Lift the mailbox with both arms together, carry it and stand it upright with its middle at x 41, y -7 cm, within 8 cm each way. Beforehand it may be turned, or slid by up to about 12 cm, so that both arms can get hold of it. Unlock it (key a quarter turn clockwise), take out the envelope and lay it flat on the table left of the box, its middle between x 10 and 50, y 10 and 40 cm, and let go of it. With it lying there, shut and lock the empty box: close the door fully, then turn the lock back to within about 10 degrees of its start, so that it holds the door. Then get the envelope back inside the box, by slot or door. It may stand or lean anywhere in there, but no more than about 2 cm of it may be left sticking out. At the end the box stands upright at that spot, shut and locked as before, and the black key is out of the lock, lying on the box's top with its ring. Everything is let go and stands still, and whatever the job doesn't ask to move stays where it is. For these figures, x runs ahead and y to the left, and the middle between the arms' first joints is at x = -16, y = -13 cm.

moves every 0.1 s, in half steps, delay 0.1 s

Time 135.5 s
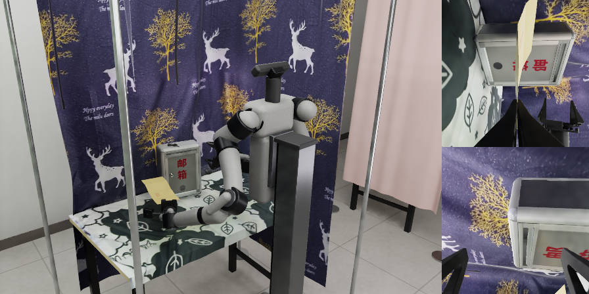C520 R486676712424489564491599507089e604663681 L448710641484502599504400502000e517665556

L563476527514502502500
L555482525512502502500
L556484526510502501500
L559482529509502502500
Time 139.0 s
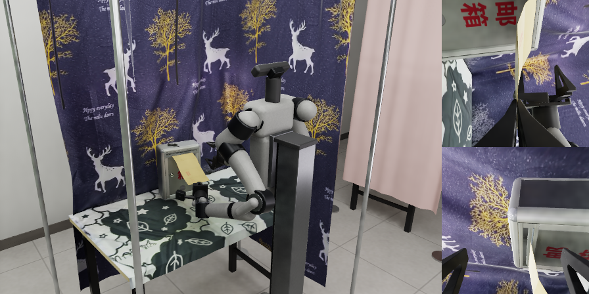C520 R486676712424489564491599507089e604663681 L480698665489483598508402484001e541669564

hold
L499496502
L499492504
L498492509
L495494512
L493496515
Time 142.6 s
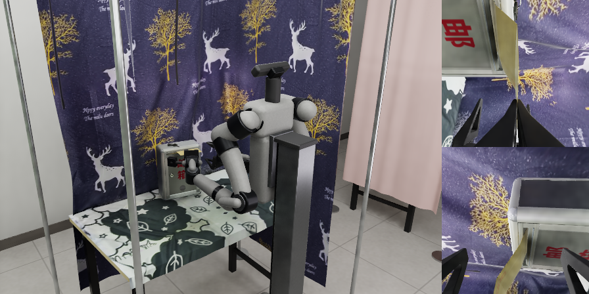C520 R486676712424489564491599507089e604663681 L469670687489502599499400501001e526675576

L491506516497500500500
L495504509
L494504508
L495506509e466490484
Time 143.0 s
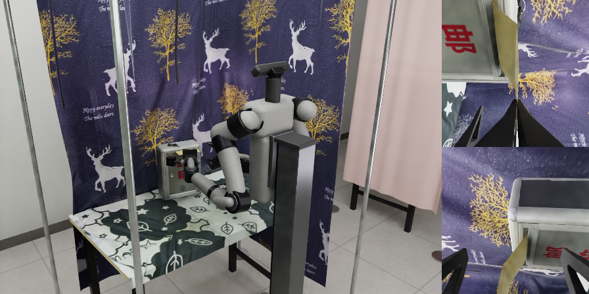C520 R486676712424489564491599507089e604663681 L468671690489503599499400503001e520674575

L494508510498500499500e458486478
L494510508
L492508509497500500500
L495506509
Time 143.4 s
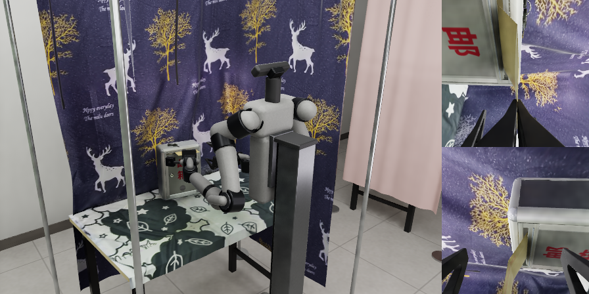C520 R486676712424489564491599507089e604663681 L467673692490504599498400504001e514673573

L496502505e476490488
Le479490485
hold
hold
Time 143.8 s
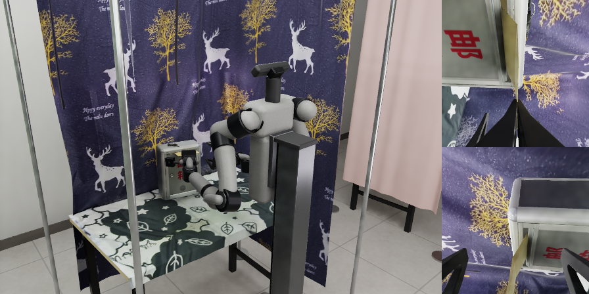C520 R486676712424489564491599507089e604663681 L466674693489506599498400505001e511672572

L498496499
hold
L496502507498500499500
L491510516
L488512521
L486512522e456488502
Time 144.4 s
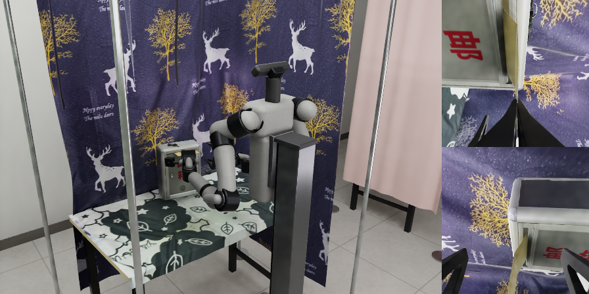C520 R486676712424489564491599507089e604663681 L466675694490506599497400505001e510672573

L485512524e450484500
L485512524
L484510526
L486508530
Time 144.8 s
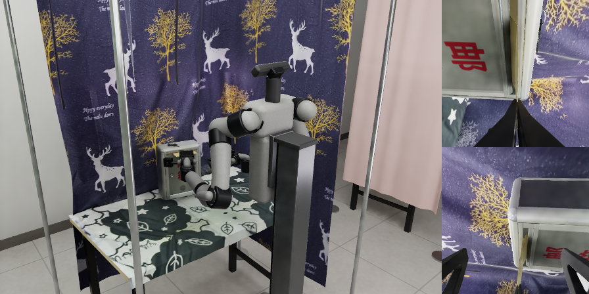C520 R486676712424489564491599507089e604663681 L463677699490506599497400506001e502670575

L483504530e460488516
L484500528e456484512
L487498515
L488498514
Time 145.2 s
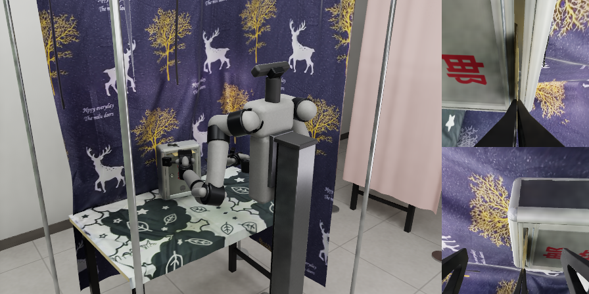C520 R486676712424489564491599507089e604663681 L460678705489506599497400506000e497669578

L493502515
L493500515e474488507
L494498510e472484502
L492500509
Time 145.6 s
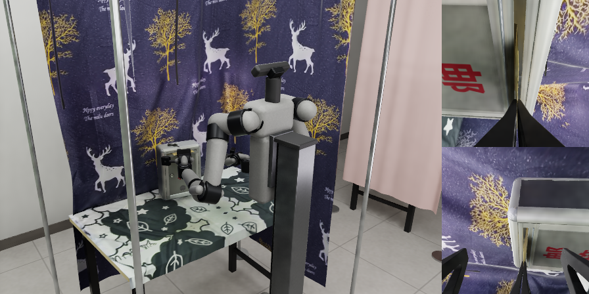C520 R486676712424489564491599507089e604663681 L459678707489506599497400505001e494668580

L490502512
L493500515
L495498509
L499498504e487492500
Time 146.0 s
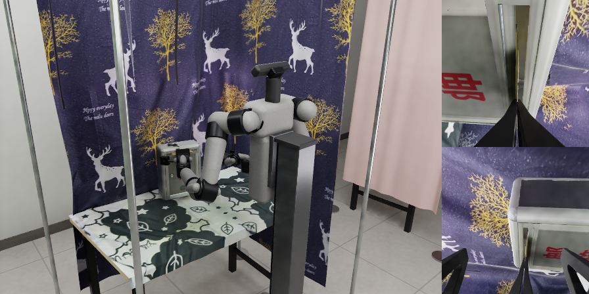C520 R486676712424489564491599507089e604663681 L458679709489507599498400506001e491666582

Le490492497
hold
L496500499
L496500499
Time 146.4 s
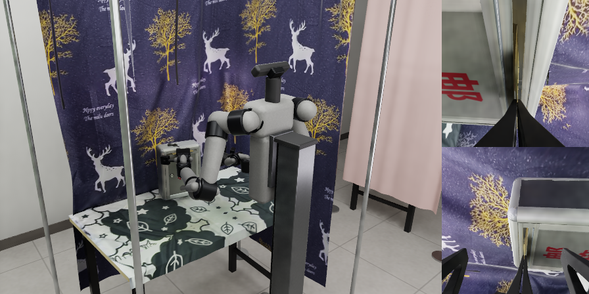C520 R486676712424489564491599507089e604663681 L458679710489506599498400506001e490666582

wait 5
L500500500498500499516
L500500500498500499516
L500500500500500500512
hold
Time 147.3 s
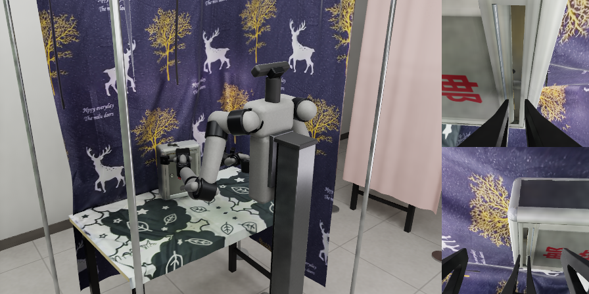C520 R486676712424489564491599507089e604663681 L458678710489506599497400506015e490666582

hold
hold
L503500484
L504498467
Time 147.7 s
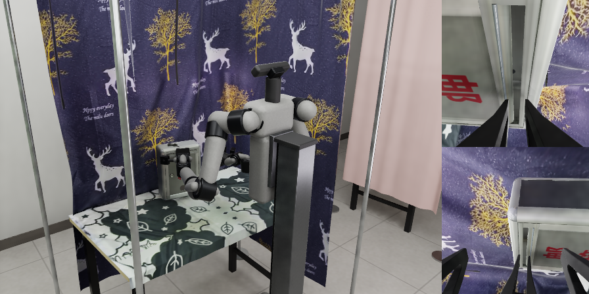C520 R486676712424489564491599507089e604663681 L458678709489506599497400506015e490665581

L505498447498500499515
L509504442498500499515
L511506459498502499508
L511506468498502499540e501486467
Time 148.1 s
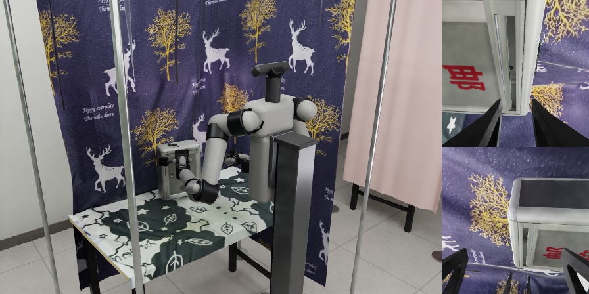C520 R486676712424489564491599507089e604663681 L457677701488507599498400506029e492664573

L507496470500502500540e500486469
L503496471502500501526
L505502475501500498506
L508502481
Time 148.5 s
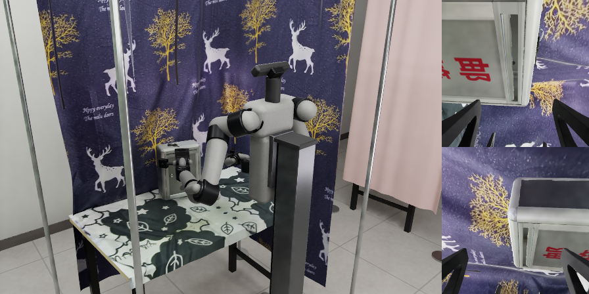C520 R486676712424489564491599507089e604663681 L458677695488507599498400507069e492662568

L506498484
L507496485
L507496485
L506498484
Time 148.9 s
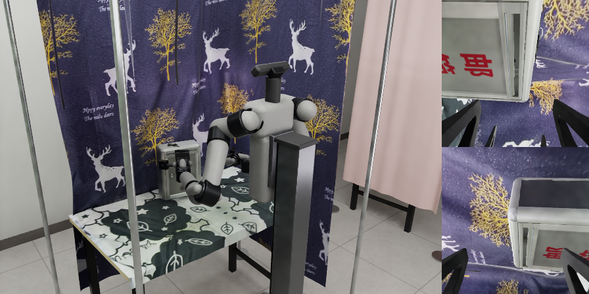C520 R486676712424489564491599507089e604663681 L459677692488507599497400507069e494661565

L506498490
L507498495e511506499
L506496500e512508502
hold
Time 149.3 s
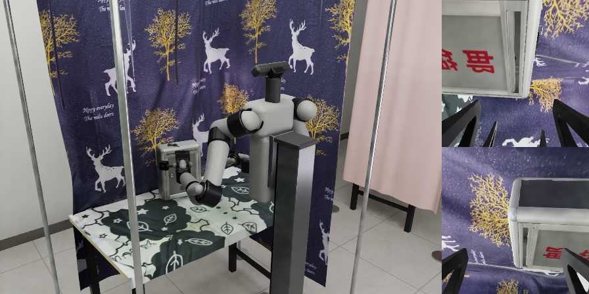C520 R486676712424489564491599507089e604663681 L459677690489507599497400506069e495661563

hold
hold
hold
hold
hold
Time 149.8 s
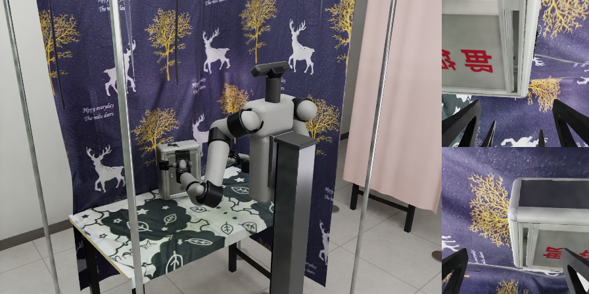C520 R486676712424489564491599507089e604663681 L459677690489506599497400506069e495662564

hold
hold
hold
hold
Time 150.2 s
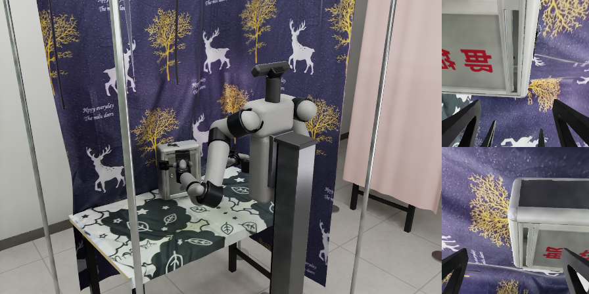C520 R486676712424489564491599507089e604663681 L459677690489506599497400506069e495662564

hold
hold
hold
hold
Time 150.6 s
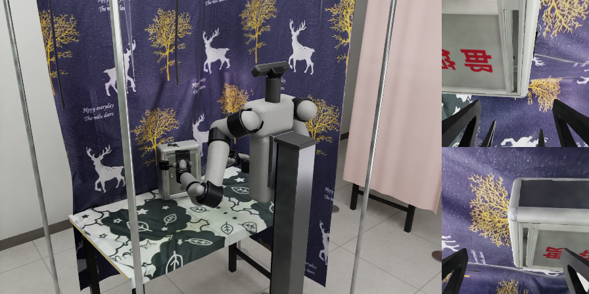C520 R486676712424489564491599507089e604663681 L459677690489506599497400506069e495662564

hold
hold
hold
hold
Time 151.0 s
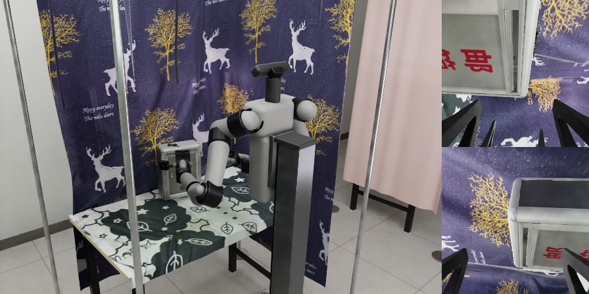C520 R486676712424489564491599507089e604663681 L459677690489506599497400506069e495662564

done
